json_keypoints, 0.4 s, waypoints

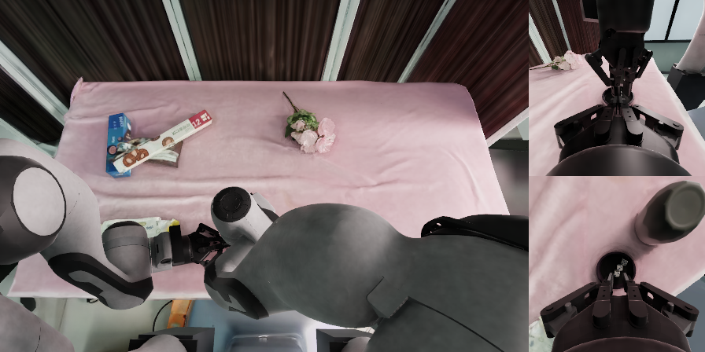R 302 56 35, 0 2 -100, -73 -68 -1, 20. L 301 98 29, 23 -92 -33, -97 -24 -1, 4. Camera 136 -18 855, 41 2 -91, 1 -100 -2
{"right": {"points": [301.7, 54.0, 155.0, 316.3, 69.8, 35.3, 287.2, 42.5, 34.8]}, "left": {"points": [273.2, 207.9, 68.6, 289.5, 95.2, 28.9, 312.5, 100.9, 29.1]}}

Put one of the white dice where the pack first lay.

{"right": {"points": [298.5, 49.9, 159.8, 312.7, 64.5, 39.9, 283.9, 36.8, 39.7]}, "left": {"points": [269.8, 209.9, 63.7, 285.8, 97.5, 23.2, 308.8, 103.3, 23.2]}}
